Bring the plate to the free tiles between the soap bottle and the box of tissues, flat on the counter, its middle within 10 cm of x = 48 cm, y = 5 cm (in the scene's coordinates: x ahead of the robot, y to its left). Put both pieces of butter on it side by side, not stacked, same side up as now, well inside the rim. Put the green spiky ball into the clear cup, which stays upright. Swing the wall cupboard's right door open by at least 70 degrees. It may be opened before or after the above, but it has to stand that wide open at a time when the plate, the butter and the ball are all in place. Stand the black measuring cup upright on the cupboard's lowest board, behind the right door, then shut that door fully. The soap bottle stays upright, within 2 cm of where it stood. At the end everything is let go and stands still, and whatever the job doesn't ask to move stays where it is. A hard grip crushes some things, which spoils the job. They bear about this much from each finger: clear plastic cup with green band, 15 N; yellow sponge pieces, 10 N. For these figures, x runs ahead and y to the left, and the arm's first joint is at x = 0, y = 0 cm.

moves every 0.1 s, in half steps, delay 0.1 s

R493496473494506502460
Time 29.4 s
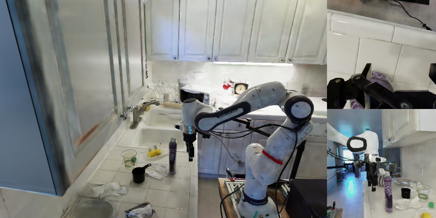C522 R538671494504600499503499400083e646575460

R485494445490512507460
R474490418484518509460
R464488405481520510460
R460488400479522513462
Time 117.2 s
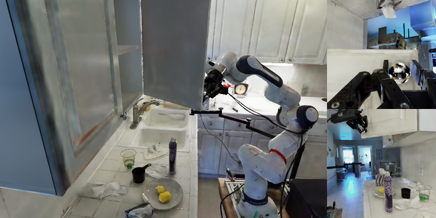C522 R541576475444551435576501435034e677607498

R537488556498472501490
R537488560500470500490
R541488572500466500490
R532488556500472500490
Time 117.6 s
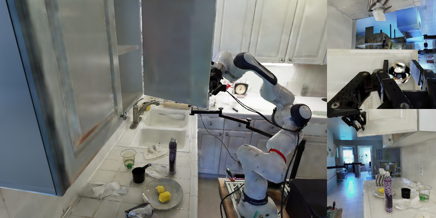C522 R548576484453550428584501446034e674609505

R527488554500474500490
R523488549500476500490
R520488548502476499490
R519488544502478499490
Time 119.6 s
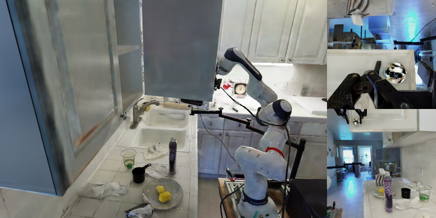C522 R557576504474550417595500470055e658611520

R495492498
R498496501
hold
R502502504
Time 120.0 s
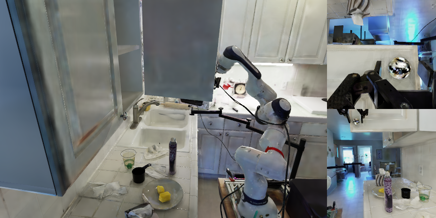C522 R555574503475551418596500471055e657609519

R503504503
R503504501
hold
hold
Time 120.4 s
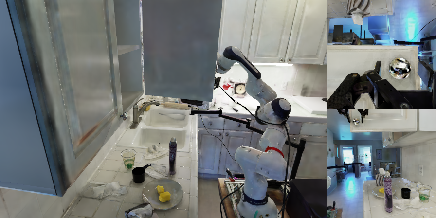C522 R555574503475551418596500471055e657609519

hold
hold
hold
hold
hold
R501502497
R501502497
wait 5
R507486521
R514472542
R528462551502504499500
R535454552504508498500
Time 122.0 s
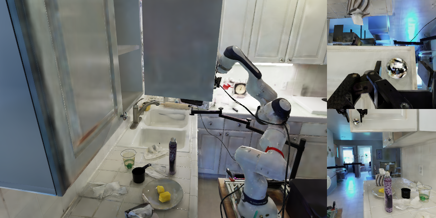C522 R557573505474551418596501470055e657609519

R549456527509516492473
R561458500514526487473
R553466486516526487476
R555476472521534482486
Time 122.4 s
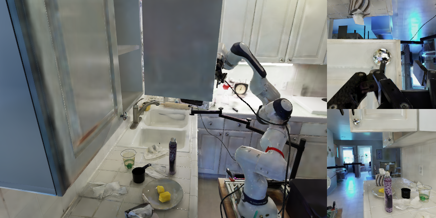C522 R566567509470552420594501466038e659608517

R553486462522538480500
R541496463520536481500
R539502455522540480500
R537506449522544480500
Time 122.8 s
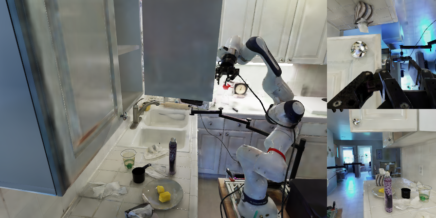C522 R577563501462561431587499451029e670605505

R522508465517538484500
R515508459520542485500
R509510455520548485500
R500512444520554485500
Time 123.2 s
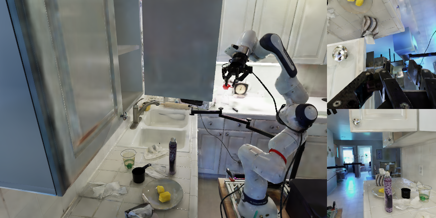C522 R583564494457570442579498439029e677604495

R494516435522558486500
R481524434521560489500
R468530435520560491500
R452534442519558494500
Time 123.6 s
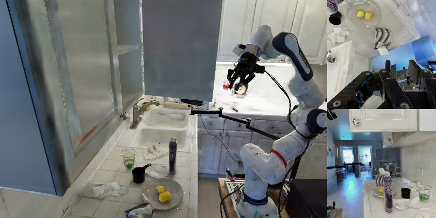C522 R583565481451578461562500422029e682603480

R441536449516554496500
R443532463513546499500
R438532472511542500500
R432530477510540502500
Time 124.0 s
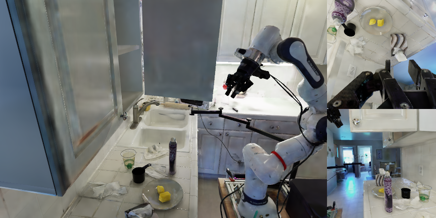C522 R575571471448583479543504410029e685602466

R424528476510540504500
R442520486509532505500
R438520487509530505500
R431518490507532506500
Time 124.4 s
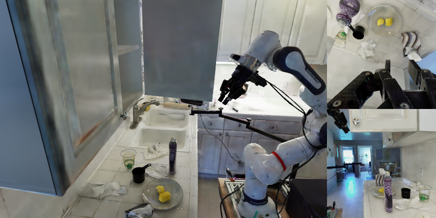C522 R565577465446584491528508404029e685602459

R418520487507534506500
R431514492508528503500
R427516492508526503500
R423514494507528506500
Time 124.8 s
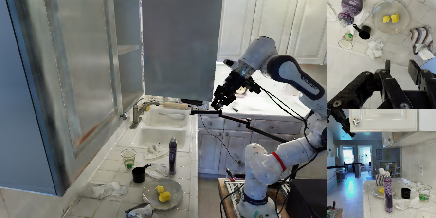C522 R556581462445584498518509402029e684601454

R413518489508530508500
R430512493507524506500
R428514494507524506500
R423512494508524508500
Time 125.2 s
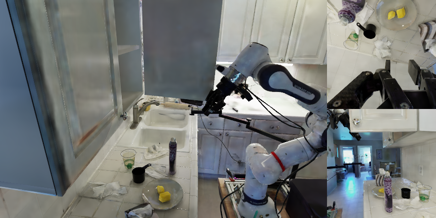C522 R544587459445583506507511401029e680597449

R414516491508526508500
R430510493508522508500
R426512495508522508500
R422514496506524508500
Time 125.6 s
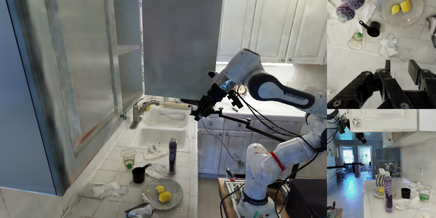C522 R535591457445583512498512401029e676594445

R414518493507526510500
R429512496508522508500
R426514495508520508500
R421514494507522510500
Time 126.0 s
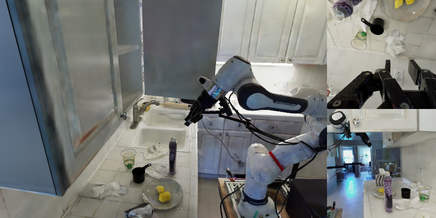C522 R524597456445582518488513402029e671591441

R412518492507522510500
R428512494507518510500
R425516493507518510500
R421518494507520510500
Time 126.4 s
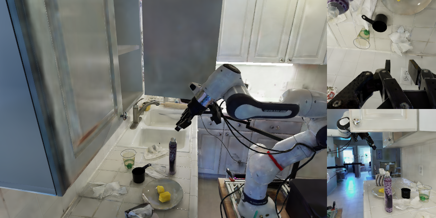C522 R514602455446581524479514403029e664587437

R414522493507522510500
R427514492507518510500
R425518493505518511500
R421518492505518511500
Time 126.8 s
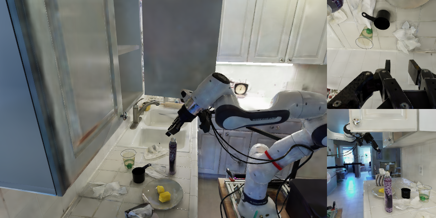C522 R504609455447579530469515406029e656584434

R414524491505520513500
R426514490505516511500
R424516491505516511500
R421518492505518513500
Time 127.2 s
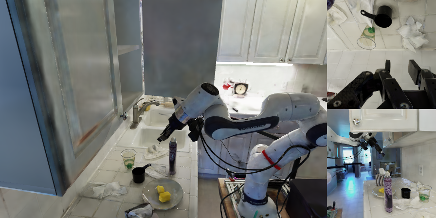C522 R495617457448578536460515410029e648582431

R412522492505520513500
R423514487503514512500
R421518488503514512500
R420520491502516514500
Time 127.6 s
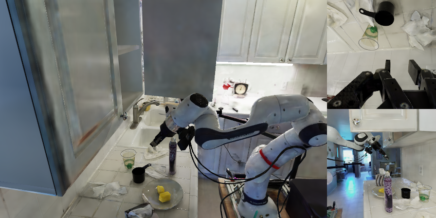C522 R487624458450576542451515414029e639580429

R414528493503518516500
R425520488502514514500
R426524490501514513500
R425526493502516514500
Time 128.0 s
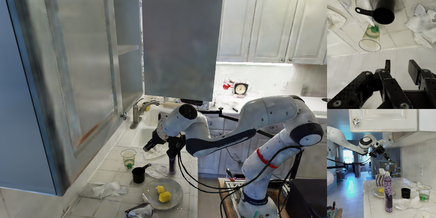C522 R478634461452574548441514420029e628579428

R420534497502518514500
R431524490502512514500
R434526493500512515500
R434530498500514515500
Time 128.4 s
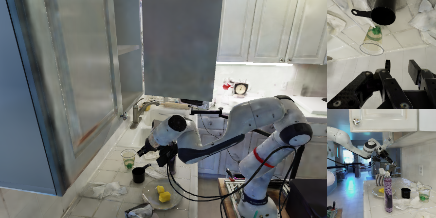C522 R471643464455572554433513427029e617579427

R431540501501516517500
R439528494500512515500
R443530498500512515500
R445532499501512517500
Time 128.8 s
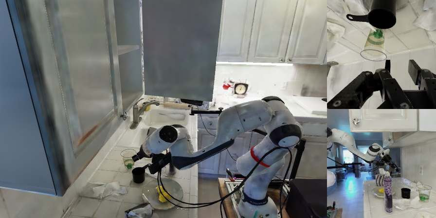C522 R466653469459570558426511434029e608580427

R444542506501514517500
R452528501503512516500
R457530507505512517500
R459528506507512517500
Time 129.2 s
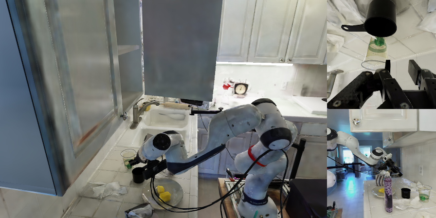C522 R463662473461571559420507440029e601582426

R461530506507512517500
R462530503508512514500
R463516494508508514500
R465508489505506513500
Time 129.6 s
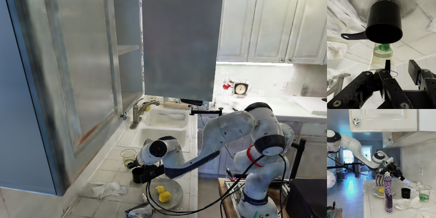C522 R461670478464569563416505446029e595586422

R465502484505504513500
R467500484504502514500
R466498482504500514500
R465498480503500512500
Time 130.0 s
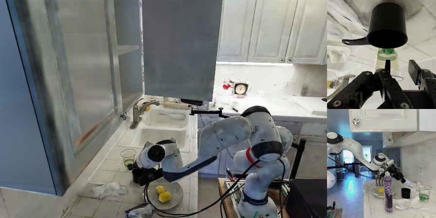C522 R461674481466568565413504450029e592589419

R469498478503500512500
R469500478502500510500
R469500478502500510500
R467494475502498510500
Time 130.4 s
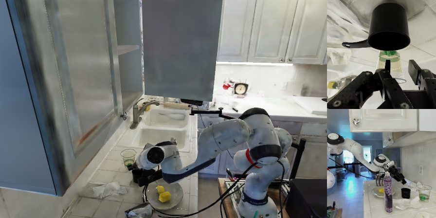C522 R461677483467567566412504453029e591590418

R467490473504496509500
R467484468504496509500
R468484466502494510500
R468482466502494510500
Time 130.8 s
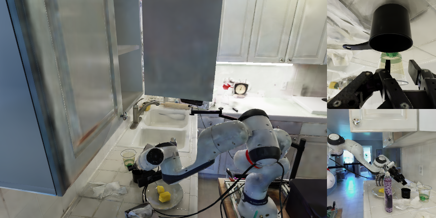C522 R461677483467567567412504453029e590591417

R468482466502494510500
R475484472503496507500
R482488479
R491492489
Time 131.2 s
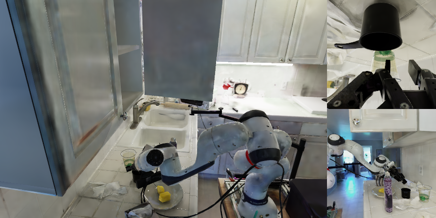C522 R457676480463565567413501451029e590592416

R497496497
hold
hold
hold
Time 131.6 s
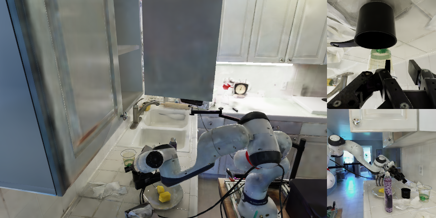C522 R457675479463564567413500451029e589593415

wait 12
R499520509
R493538518
R489554524
R481560528
R481558526
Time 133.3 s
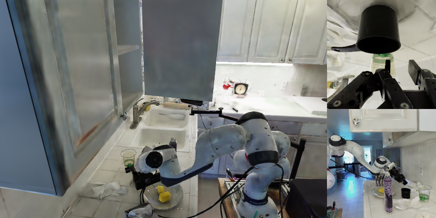C522 R457679481464565566412500452029e587594416

R481554521
R481546517
R481540512
R482534510
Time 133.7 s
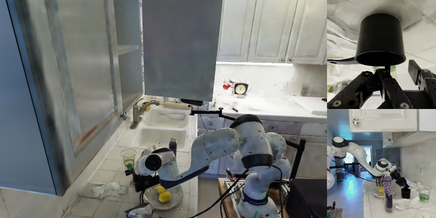C522 R456686485464566566412501452029e583597416

R483528507
R483522505
R484518504
R484512503501500502472
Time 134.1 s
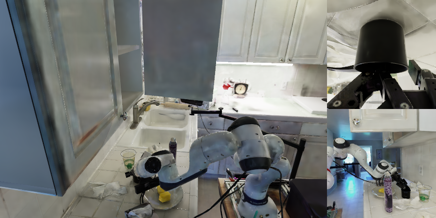C522 R456690486464566566413501451029e581599415

R484510503501500502472
R485506500502500504475
R484506498502498504485
R484504498503498503492
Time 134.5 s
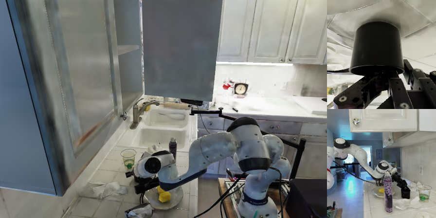C522 R456690486464566566412501452009e580599415

R484506498503498501492
R487504499503500501492
R489506500
R494506501
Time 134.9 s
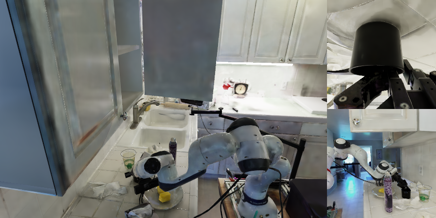C522 R454690486463565566413501451009e580600415

R496506502
R498506501
R500498500
R502492499
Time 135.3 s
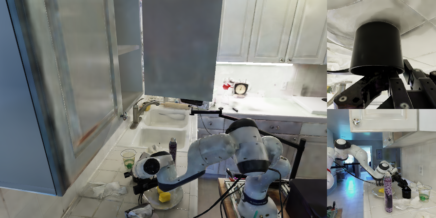C522 R453690486463565567413501451009e579601414

R504478498
R506464498
R512442497
R523426497
R539418494
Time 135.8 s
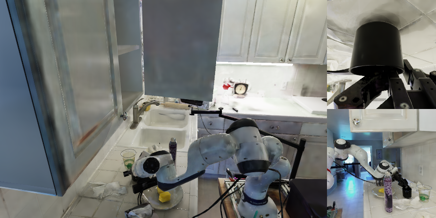C522 R452687486462564567413499451009e580600414

R553422491
R551448491495500493492
R548476495494500492492
R539494501493498490492
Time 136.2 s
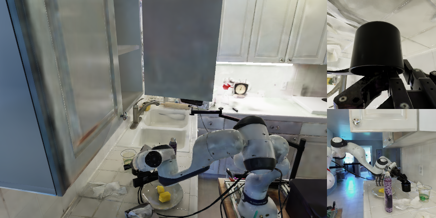C522 R454676485461562568412498452009e585597413

R534500503496498491492
R530498505496498491492
R529498503497498493492
R524498501497500493492
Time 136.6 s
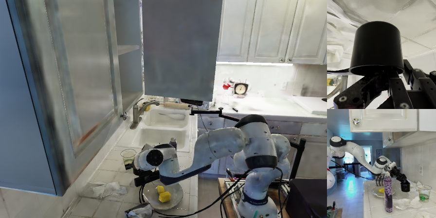C522 R456676485462563567413499452009e587595414

R519498498498500494492
R510498498
hold
hold
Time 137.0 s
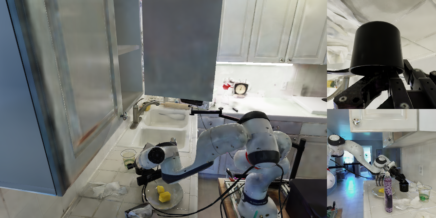C522 R459676485463565566413500451009e589593416

hold
R496500502
R496500502
R496500502
R496500502
R496500502
R496500502
R496500502
R496500502
R496498502
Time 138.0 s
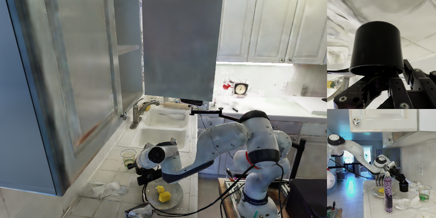C522 R459676485463565566413501451009e589592416

R496498500
R496498500
R496498500
R496498500
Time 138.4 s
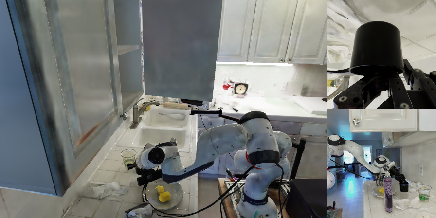C522 R459676485463565567413501451009e589593415

hold
hold
hold
hold
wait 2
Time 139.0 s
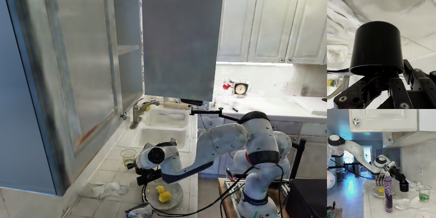C522 R459676485463564567413501451009e589593415

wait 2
R499472494500494500492
R497442488500488500492
R500398480499480498492
R506366473498472496492
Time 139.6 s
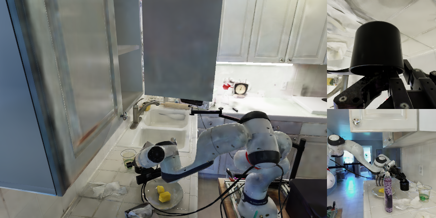C522 R457671485461563567413500450009e591592416

R515352468496468495492
R525354466492468492492
R532366467493468488492
R533376466492466486492
